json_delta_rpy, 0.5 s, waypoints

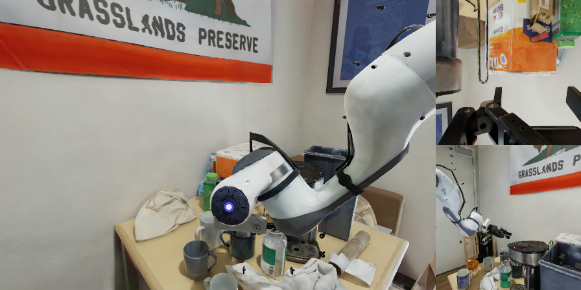R 729 119 297, 63 -73 -27, 75 66 0, 76. Camera 260 590 575, 77 -60 -21, -62 -79 0

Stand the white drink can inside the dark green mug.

{"arm": {"position": {"x": -2.5, "y": -2.5, "z": 1.3}, "rotation": {"roll": 0.2, "pitch": 0.5, "yaw": -0.1}, "grip": 0.87}}
